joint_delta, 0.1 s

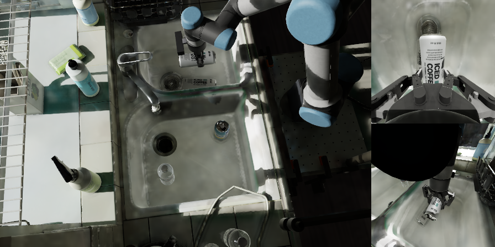R joints -219 -64 117 -137 -96 -39, 451 -230 174, -15 -1 -99, -1 -100 1, 55. Camera 596 414 1309, -4 -30 -95, -99 13 0

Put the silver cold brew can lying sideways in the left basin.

R589401501604489615499
